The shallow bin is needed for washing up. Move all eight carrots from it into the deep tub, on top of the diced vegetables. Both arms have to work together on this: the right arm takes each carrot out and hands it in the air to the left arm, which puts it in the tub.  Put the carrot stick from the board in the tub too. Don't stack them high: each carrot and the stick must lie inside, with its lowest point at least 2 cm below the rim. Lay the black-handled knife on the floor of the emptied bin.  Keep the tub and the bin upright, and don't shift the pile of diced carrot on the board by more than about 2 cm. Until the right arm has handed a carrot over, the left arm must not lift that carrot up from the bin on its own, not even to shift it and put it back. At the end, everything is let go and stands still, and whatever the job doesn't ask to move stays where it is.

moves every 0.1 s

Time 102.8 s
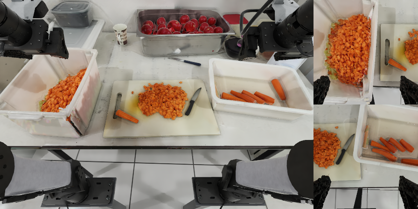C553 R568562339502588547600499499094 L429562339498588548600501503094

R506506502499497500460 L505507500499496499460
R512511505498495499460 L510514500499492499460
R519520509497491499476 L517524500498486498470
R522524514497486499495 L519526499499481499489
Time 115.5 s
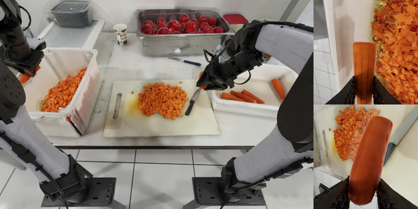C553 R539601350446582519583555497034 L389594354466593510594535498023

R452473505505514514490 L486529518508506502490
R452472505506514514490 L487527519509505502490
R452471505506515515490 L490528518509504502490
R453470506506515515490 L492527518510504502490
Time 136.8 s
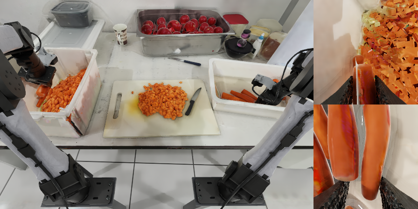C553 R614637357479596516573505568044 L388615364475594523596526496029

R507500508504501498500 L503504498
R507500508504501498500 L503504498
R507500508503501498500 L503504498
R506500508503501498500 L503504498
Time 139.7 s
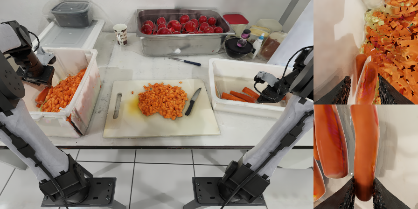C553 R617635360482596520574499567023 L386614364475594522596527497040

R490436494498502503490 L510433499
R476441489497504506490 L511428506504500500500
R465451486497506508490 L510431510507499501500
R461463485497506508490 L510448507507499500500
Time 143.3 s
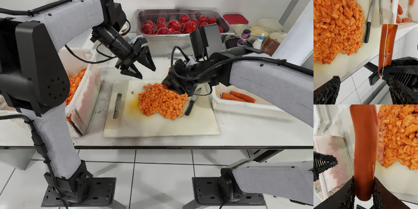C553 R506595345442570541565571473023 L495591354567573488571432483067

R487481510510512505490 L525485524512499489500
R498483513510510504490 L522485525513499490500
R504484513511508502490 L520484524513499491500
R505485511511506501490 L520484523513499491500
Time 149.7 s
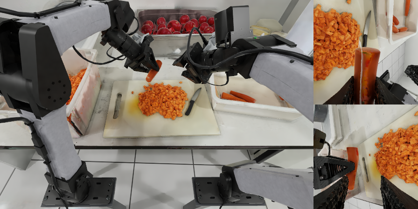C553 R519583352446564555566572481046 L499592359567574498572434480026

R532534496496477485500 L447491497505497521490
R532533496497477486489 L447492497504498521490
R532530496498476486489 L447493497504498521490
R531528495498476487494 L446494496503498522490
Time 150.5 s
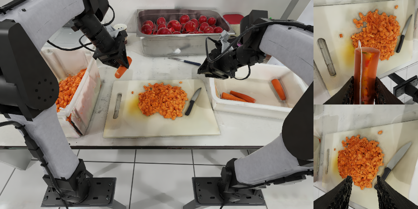C553 R542595360451577541586550509036 L473590361541591507590460484026

R531527493496478489500 L444492494503498523490
R532527493496478489500 L444491494502498523490
R533529492495479489500 L444490494502498523490
R534530492494479488500 L443490494502498522490
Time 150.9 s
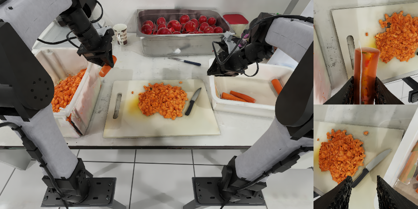C553 R554600365455582535589537529036 L457589362523597512597478488026

R535530491494480488500 L443492493501498521490
R535530491494480487500 L443492493500498520490
R536530490493480487500 L444492494500499519490
R536530490493481488500 L444492494499499518490
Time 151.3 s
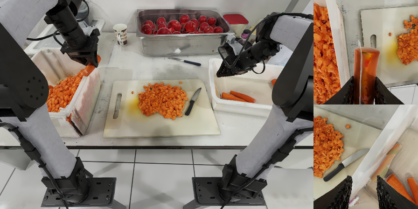C553 R565605369461587532587523543036 L444589362511598514599490492026

R536531490492481488500 L444492494498500517490
R536531489492481489500 L445493494497500516490
R535531489492481489500 L446496494496501515490
R535531488492481489500 L446500494494501514490
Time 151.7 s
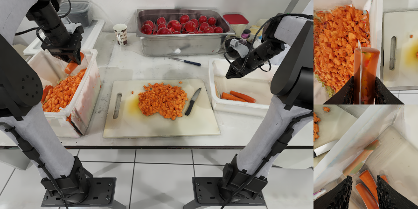C553 R578611374471591529580507559036 L428586362499599517600502495026

R535532487491481489500 L446503494493501514490
R535532488491482489500 L446506495492501514490
R535532488491482489500 L446509496491501514490
R523527484490487494500 L446509497491501513490
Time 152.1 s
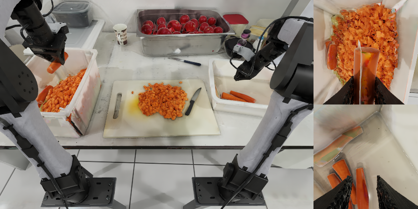C553 R590616377480594526570495571036 L414585362491598516599510497026

R511521481490491498500 L446508497491500513490
R502517479490495501500 L447510497491500513490
R498516479490497502500 L448514496491501512490
R498515479490499503500 L453520497492501511490
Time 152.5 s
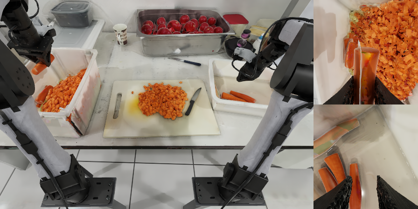C553 R592617377482595525566492575036 L401587361484598512599517499026

R498515480489499503500 L459523499493501509490
R497515480490500504500 L465525502494502508490
R497513482491500503500 L474523502493502507490
R497507487494500503500 L477524501493502506490
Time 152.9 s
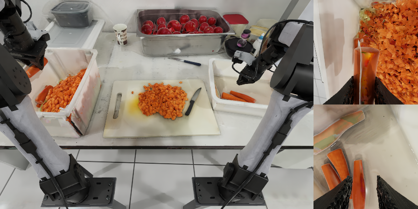C553 R593620374481596520565497576036 L395591361480597512598520498026

R496504491496500502500 L479524500494501506490
R496504494497500502500 L479524499494501505490
R498504496 L480522499494500505490
R498503498 L480518500494501505490
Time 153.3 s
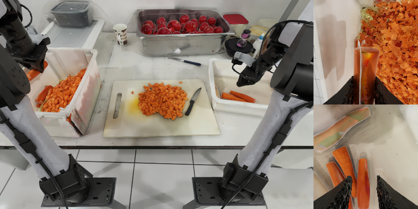C553 R592620372480596517565500576036 L393594361480597512598520498026

R499502500 L481519499494501505490
L482522498493500505490
L482522497493500505490
L484519498493500505490
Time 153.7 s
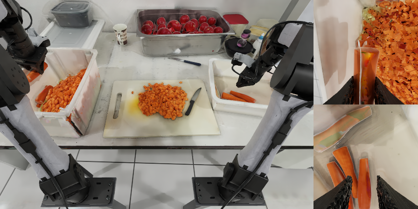C553 R592621372479596516565501576036 L391596362480597512598521498026

L485516498494500504490
L486515497494500504490
L486515497493500504490
L487515496493500504490
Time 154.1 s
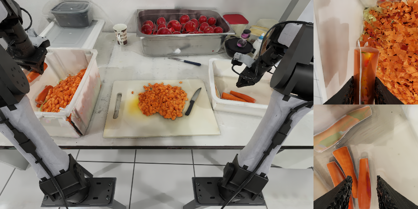C553 R592621372479596516565501576036 L391597362479597512598521498026

L487514496493500504490
L489511497494500504490
L492506497496500503490
L495501498
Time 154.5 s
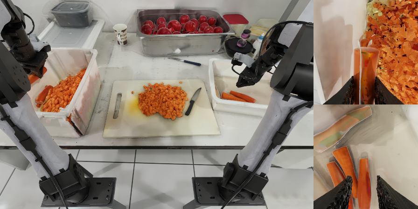C553 R592621372479596516565501576036 L388600361476597506597524496026

L498499499
hold
hold
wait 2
R497506502500498500500 L500508502508503503490
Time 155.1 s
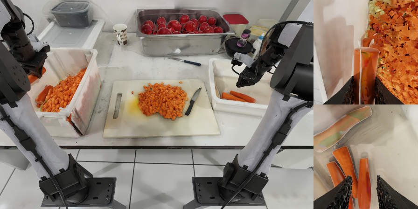C553 R592621372479596516565501576036 L387601361475597506597525496026

R494513504500495500500 L499516502514505506490
R495512504500495500500 L498519502521507509490
R497509503501496499500 L494504512529508512490
R497515503502497499500 L491491523529506512490
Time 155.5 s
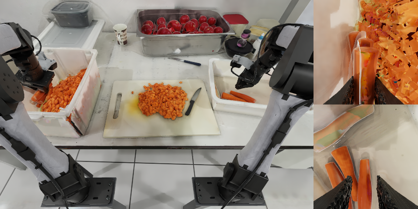C553 R592624371478597514564503577036 L388615355471595514595530494026

R497521504502497499500 L492487526524505509490
R497524504502497499500 L494489525518504505490
R498517507503498499500 L498489518513503503490
R498515507503498499500 L500492513510502501490
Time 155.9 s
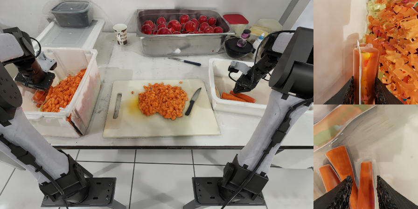C553 R591630371478597513564504577036 L386616359466591525593536495026

R498513507504498499500 L501496511509502501490
R498513506503498499500 L502499509508502500490
R497511505503498499500 L502499509507502500490
R497510505503498499500 L502499509506502499490
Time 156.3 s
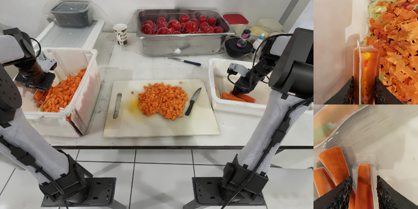C553 R592633371478597514564503577036 L386616360465590527593537495026

R497510505502498499500 L502499508506501499490
R497510505502498499500 L502499508506501499490
R497511505502498499500 L503499507506501499490
R496510504502498500500 L503499507506501499490
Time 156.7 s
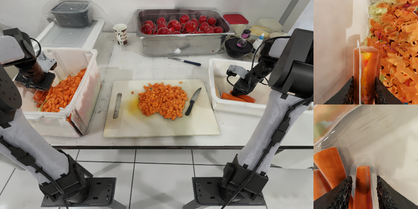C553 R592635371479597515564502577036 L386616360465589528592538496026

R496508503 L503499507505501498490
R496506503 L503499507504501498490
R496504503 L503499507504501498490
R496504503 L503500506504501498490
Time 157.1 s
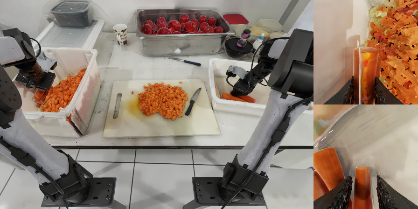C553 R592636371479597515564502577036 L386616361465589530593538496026

R495504503 L502500504
R496503503 L502500503
R496502502 L502500502
R498501501 L502500502
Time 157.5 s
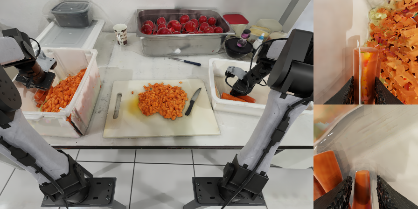C553 R591637372478596516563501578036 L386616361466589531593537496026

L502500502
L502500502
L502500502
L502500501
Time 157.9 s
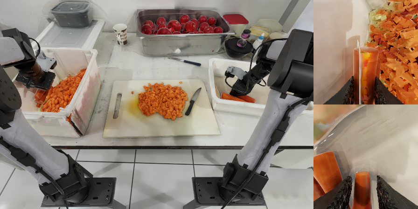C553 R591637372478596516563501578036 L386616361466588532593537496026

hold
hold
hold
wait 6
R500499500500500500464 L501500498499500500514
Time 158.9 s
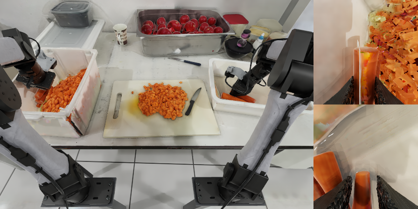C553 R591637372478596516563501578036 L386615362466588533593537496026

R500499500500500500464 L501500498499500500512
R500499500500500499480 L500500498499500500510
R500499500500500499480 L504502497
R500499500500500499480 L504502497
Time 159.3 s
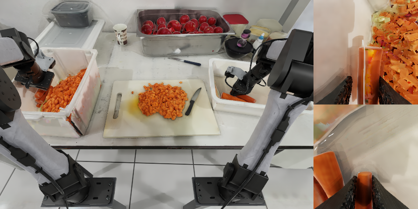C553 R591637372478596516563501578021 L385615362465588533593538498036

L504502497
R500486500 L505488497
R500472500 L506475497
R500449500 L508452498
R500428501 L508432498
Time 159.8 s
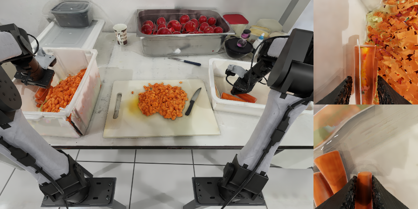C553 R591635372477596514563503578021 L387613361469590531594535495036

R489423500500505502490 L512425498501499500500
R476427493498510506490 L518428494500499498500
R463443487496515511490 L529450488497499494500
R455456486496519514490 L536469486495500490500
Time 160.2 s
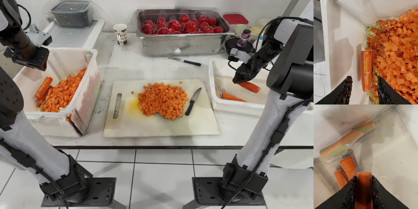C553 R585617374474595515568506573021 L395592364474591533595530492036

R454463488496521516490 L539482484494500488500
R454468489496523516490 L539484486495500488500
R454469491497524517490 L539482490497500489500
R454469492497524517490 L539482492498500489500
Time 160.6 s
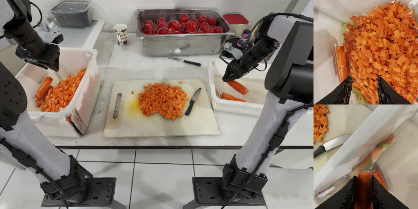C553 R571613370464592514578522558021 L409591361489595528598516486036

R455468496499524516490 L538482493498500489500
R457467501501524515490 L538481493498499488500
R457468502501524515490 L538481493498499488500
R458468504502525515490 L538483494498500488500
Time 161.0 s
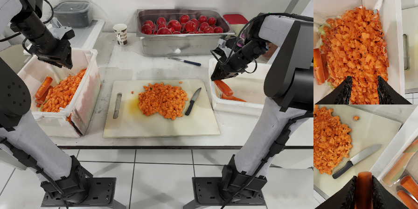C553 R557609367455588517585535539021 L423588360503597525598502482036

R458468505502525516490 L539486494497500488500
R459467505502525516490 L539488494497500488500
R459466507503525516490 L539489495496500487500
R459466507503525517490 L539490496496500487500
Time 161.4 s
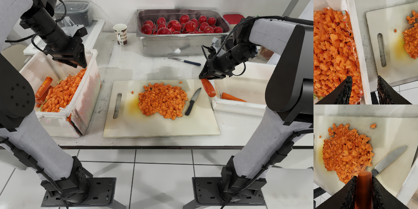C553 R543605365449583524586547518021 L437586359517596521597488479036

R459466508503525517490 L539491497496501487500
R459466509503525517490 L539495497495501487500
R460465510504525517490 L539497497495501487500
R460464511504525517490 L539499499495501487500
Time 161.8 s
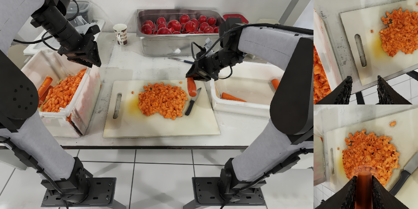C553 R529602363445578531581558498021 L450584357531594517593474476036

R461463512504525518490 L540501499494501487500
R462463513505526517490 L540504499493501487500
R464463514505527516490 L540506499493501486532
R465462515505528516490 L540507500493501486532
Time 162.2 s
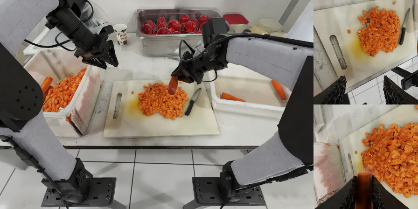C553 R515599361442572538570568479021 L464584355544589511588460474059

R480464518507523512490 L541507502493501486516
R494468520509517508490 L542506505495501486500
R505471520510513505490 L542506506495501486500
R506473518511509503490 L542505507496501486500
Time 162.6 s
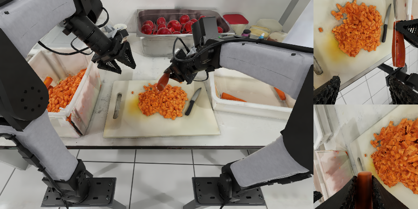C553 R510597362442569543563571470021 L476585353555583503581448474067

R506474515511507502490 L542505508496501486500
R506474514511506502490 L542505508496501486500
R504476512510504502490 L540505509497501486500
R502483509507502501490 L535504510497500488500
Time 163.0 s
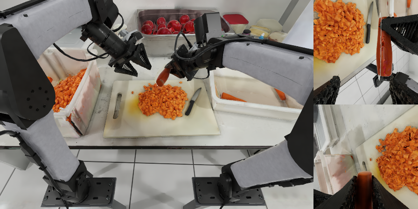C553 R510592364443565550561574472021 L491586351567574496571435475067

R502492507504501500490 L530504510498500489500
R502496504 L519503511500499492500
R501497503 L516504510500499494500
R500497502 L514503511500499495500
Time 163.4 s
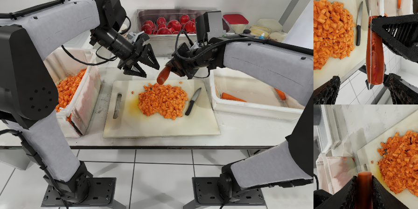C553 R511591365444564552560575473021 L498586351572569494566429476067

R499498501 L515503510500500495500
R499498501 L514504509500500495500
R499498501 L512506509500500496500
R499498501 L511506509500500496500
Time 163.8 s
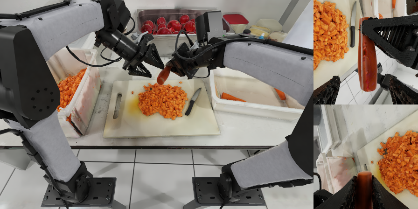C553 R511591365444564552560575473021 L501586351575565493562426476067

R499498501 L511505510500500497500
L510505510500500497500
L507505510
L504504510
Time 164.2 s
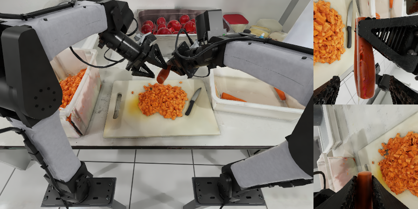C553 R511590366443564552560575473021 L504586351577564491561424477067

L502504510
L502504509
L501504508
L501502506
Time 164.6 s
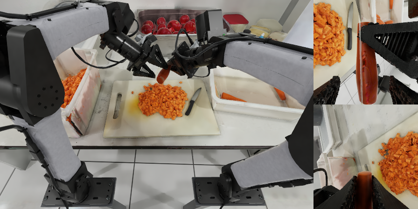C553 R511590366443564552560575473021 L504587353577563492560424477067

L500499504
L500499502
hold
hold
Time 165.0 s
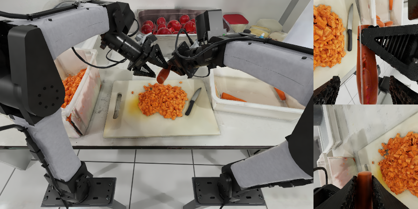C553 R511590366443564552560575474021 L505588353577563492560424476067

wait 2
L509507497
L518516493
L516516492
L510509494
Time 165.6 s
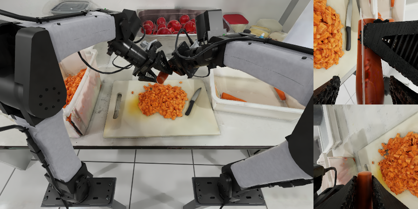C553 R511590366444564553560575474021 L509592351577563490560423478067

L502498501503498500500
L499497502504499500500
R499502499 L498497501503499501460
R499502499 L498497501503499501460
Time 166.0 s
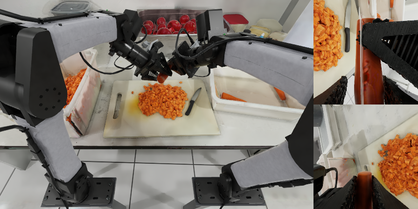C553 R511590366444564553561575473021 L510592351578562490559423478048

R499501499 L498497499502499501460
L496499500502499502469
L496499500502499502470
L496499500502499502470
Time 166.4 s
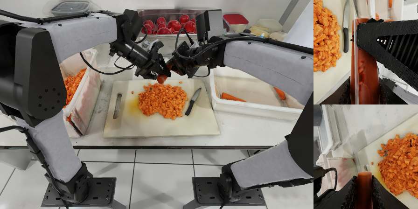C553 R511591366444564553561575474021 L510592351578561491558422478031

R500500499500500501524 L496499500
R500500499500501501524 L497499500
R501501499500501500519 L498499500
R501501499 L501497499
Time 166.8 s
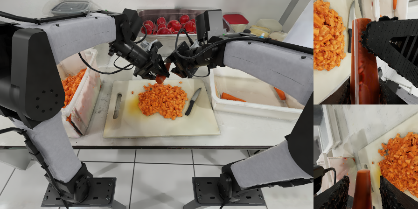C553 R511590366443564552561575474044 L509593352576565493562425477031

L502496498
L502496498
R509492496 L493495498500501501490
R517483493 L485495499501500503490
R529481489497505499500 L472493499501498508490
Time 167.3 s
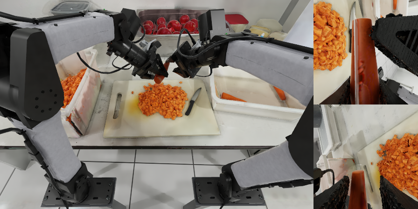C553 R513590366445564553560575472044 L508593352576565494562425476031

R535480486495508498500 L463492499501496512490
R535490485492511496500 L457491498502496515490
R535503485488515495500 L456490498502496517490
R537513486484518494500 L455492497502496518490
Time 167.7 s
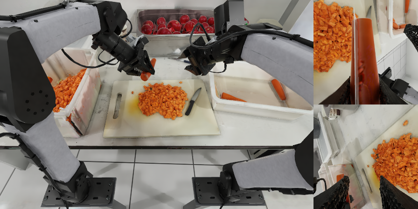C553 R524586364453569556557572460044 L494590353567574501572435477031

R540515488483521493500 L454494496501496518490
R542513489484523493500 L453495495500496519490
R543514489484523492500 L452495495500496519490
R543517488483524492500 L453494495500496519490
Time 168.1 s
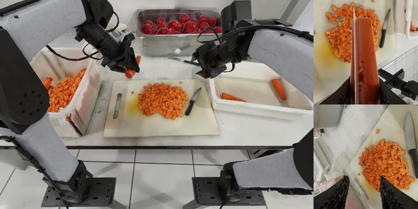C553 R536590362469578554550562440044 L481588354554584506583448480031

R543517488483524492500 L452494494500496519490
R543520488482524492500 L452494495500496519490
R544522488481524492500 L451493495500496519490
R544523487480524492500 L451494495500496519490
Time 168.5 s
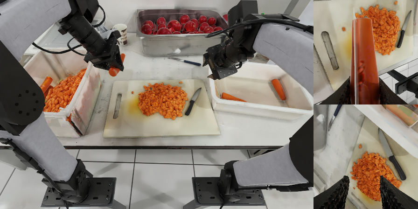C553 R546592361483585550539552424044 L469587355542590511590460482031

R544522486480524492500 L451493494500496519490
R543522484480524492500 L451493494500496519490
R543521483480525492500 L451492494500496519490
R543521482480525492500 L451493495499496518490
